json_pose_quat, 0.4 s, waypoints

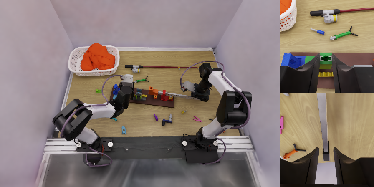R 267 -349 79, 0 2 -100, 99 -17 0, 29. L 336 107 116, 96 -13 -26, -14 -99 0, 24. Camera -183 49 938, 49 -1 -87, -1 -100 1
{"right": {"position": [0.267, -0.349, 0.079], "rotation": [0.007, -0.765, -0.644, -0.008], "gripper": 0.029}, "left": {"position": [0.336, 0.107, 0.116], "rotation": [0.042, 0.792, -0.056, 0.606], "gripper": 0.024}}

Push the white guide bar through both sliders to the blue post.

{"right": {"position": [0.262, -0.366, 0.066], "rotation": [0.014, -0.762, -0.647, -0.015], "gripper": 0.030}, "left": {"gripper": 0.000}}
